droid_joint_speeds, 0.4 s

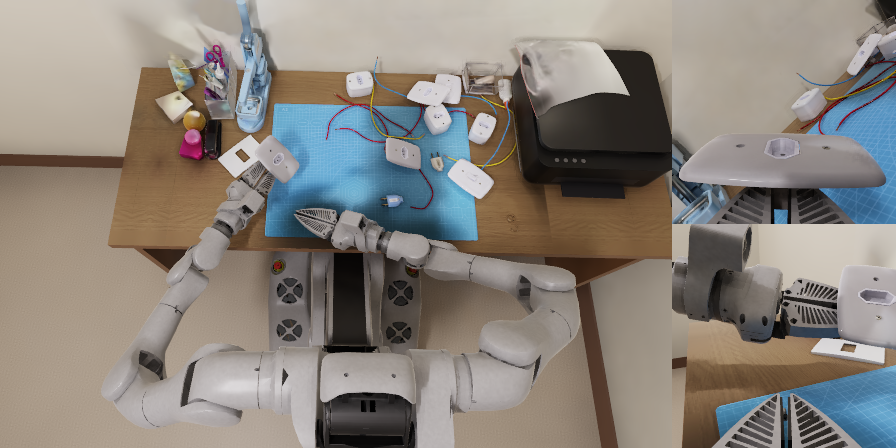R joints -41 -50 -96 -100 47 20 3, 441 137 54, 37 90 -22, 93 -38 -1, 4. L joints 103 50 10 -101 -7 -14 -2, 586 216 95, 88 -44 -16, -45 -68 -57, 12. Camera -15 55 1252, 34 -1 -94, 1 -100 2

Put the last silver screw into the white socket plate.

[0.77, -0.07, 0.13, -0.73, 0.62, -1.42, -0.27, 0.98, 0.00, 0.00, 0.00, 0.00, 0.00, 0.00, 0.00, 1.00]
